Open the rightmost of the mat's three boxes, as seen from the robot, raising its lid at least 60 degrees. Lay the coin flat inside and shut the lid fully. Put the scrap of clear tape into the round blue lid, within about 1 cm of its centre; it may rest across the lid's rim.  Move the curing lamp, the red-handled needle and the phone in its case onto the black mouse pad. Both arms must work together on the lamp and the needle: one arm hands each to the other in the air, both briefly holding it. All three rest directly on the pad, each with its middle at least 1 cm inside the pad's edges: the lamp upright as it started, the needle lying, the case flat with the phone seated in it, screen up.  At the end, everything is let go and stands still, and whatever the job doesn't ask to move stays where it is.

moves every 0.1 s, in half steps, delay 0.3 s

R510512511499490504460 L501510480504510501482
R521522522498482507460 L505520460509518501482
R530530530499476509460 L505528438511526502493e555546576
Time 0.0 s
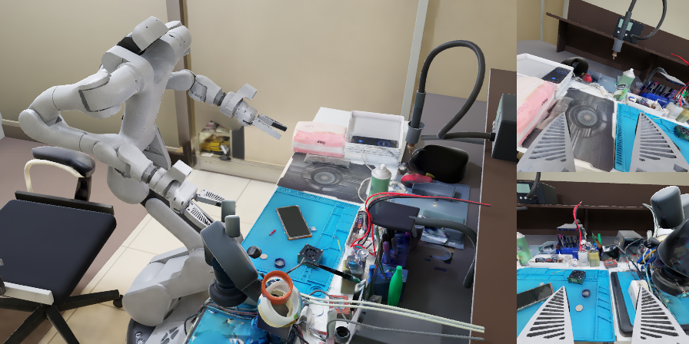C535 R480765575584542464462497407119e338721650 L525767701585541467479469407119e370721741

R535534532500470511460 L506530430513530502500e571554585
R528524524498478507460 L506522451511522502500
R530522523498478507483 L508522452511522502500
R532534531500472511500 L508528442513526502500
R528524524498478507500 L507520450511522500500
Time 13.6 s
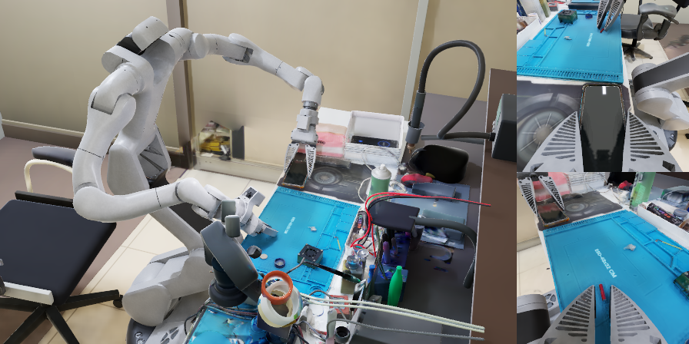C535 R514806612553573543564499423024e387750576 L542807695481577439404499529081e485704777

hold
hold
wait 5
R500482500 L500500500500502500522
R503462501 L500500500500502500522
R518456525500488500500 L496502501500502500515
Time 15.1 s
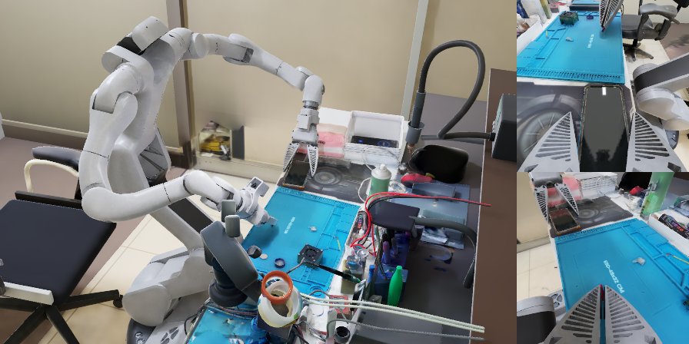C535 R517799620547573549572500431003e398749573 L543807695481577439404499529100e486704777

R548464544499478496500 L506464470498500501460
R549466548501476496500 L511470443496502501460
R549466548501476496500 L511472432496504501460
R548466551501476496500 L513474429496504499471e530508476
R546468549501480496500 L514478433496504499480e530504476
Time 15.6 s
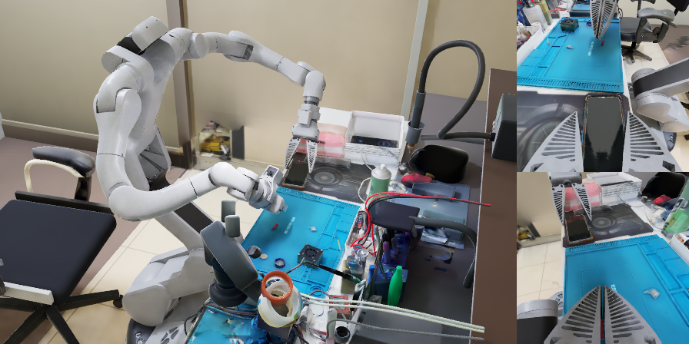C535 R525795632535574558585501447003e416747571 L543799689480576439405499530056e487702776

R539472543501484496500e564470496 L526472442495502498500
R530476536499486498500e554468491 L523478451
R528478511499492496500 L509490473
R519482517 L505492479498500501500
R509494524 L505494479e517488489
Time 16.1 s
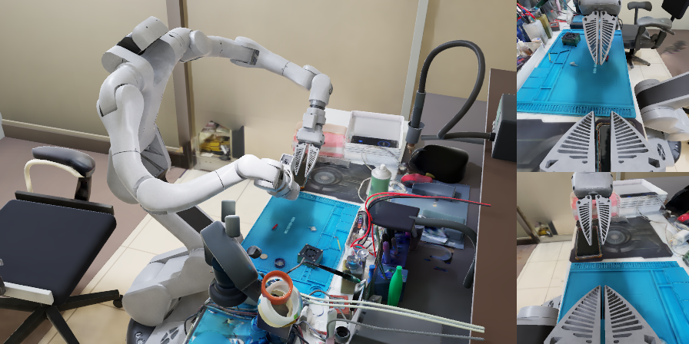C535 R533791643525574563592501462003e431743573 L546795675477575437406499533025e492704771

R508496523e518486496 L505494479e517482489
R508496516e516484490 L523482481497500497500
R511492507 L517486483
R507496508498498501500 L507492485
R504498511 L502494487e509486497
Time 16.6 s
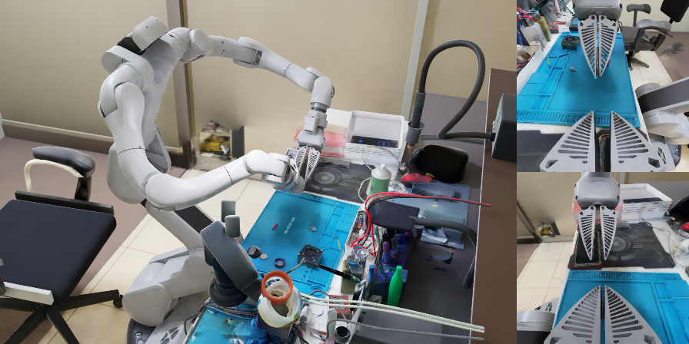C535 R536789648525573564593499464003e436740573 L546794670476574437406498534025e495704769

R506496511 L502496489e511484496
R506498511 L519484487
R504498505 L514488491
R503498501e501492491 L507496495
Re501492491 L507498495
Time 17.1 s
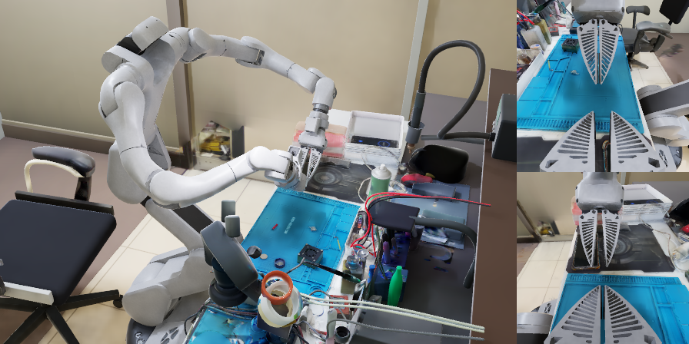C535 R537789650524573564594499465003e439739573 L546793667475574437406498535025e497703767

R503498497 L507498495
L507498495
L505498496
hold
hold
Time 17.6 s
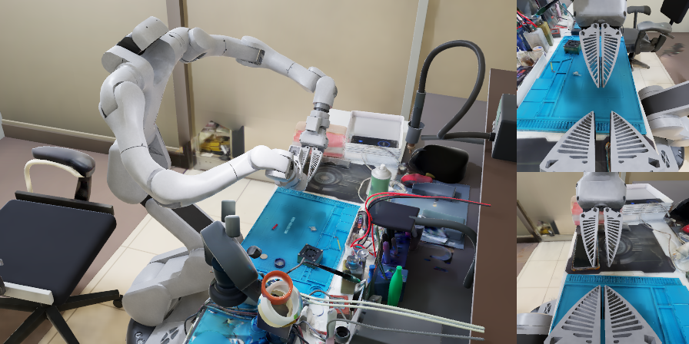C535 R538789650524574563594499465003e439738573 L547793667475574437406498535025e498702767

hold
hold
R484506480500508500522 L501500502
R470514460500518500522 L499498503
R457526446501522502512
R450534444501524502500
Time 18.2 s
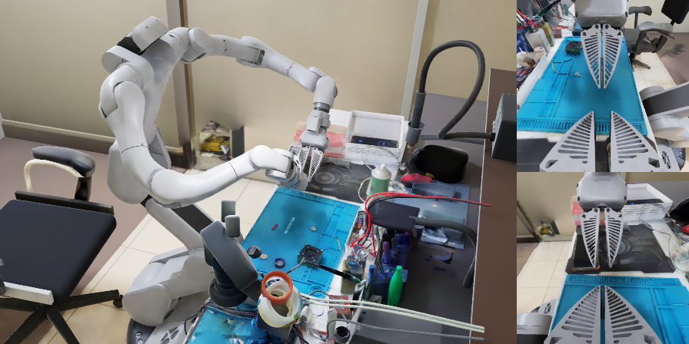C535 R537788649526573563593499463013e436739572 L547793667476574437406499534025e498702767

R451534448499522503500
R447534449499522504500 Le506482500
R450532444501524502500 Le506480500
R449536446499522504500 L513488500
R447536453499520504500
